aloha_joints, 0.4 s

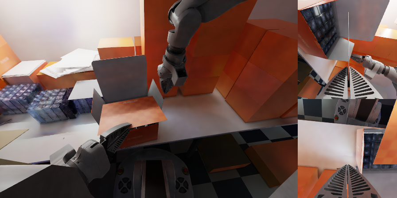R joints 52 -31 -127 -105 -10 33 52, 355 -58 277, 21 5 -98, -25 97 0, 0. L joints 159 6 -22 -157 -114 35 -5, 113 100 324, 82 -53 -20, 28 7 96, 2. Base. Head 0 44. Camera -116 25 682, 71 0 -70, 0 -100 -1
[2.774, 0.102, -0.389, -2.737, -1.996, 0.617, -0.082, 0.02, 0.912, -0.537, -2.208, -1.824, -0.168, 0.580, 0.901, 0.00, 0.000, 0.000, 0.000, 0.000, 0.773]

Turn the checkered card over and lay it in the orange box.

[2.589, 0.175, -0.355, -2.622, -2.044, 0.585, 0.009, 0.00, 0.912, -0.537, -2.208, -1.824, -0.168, 0.580, 0.901, 0.00, 0.000, 0.000, 0.000, 0.000, 0.772]
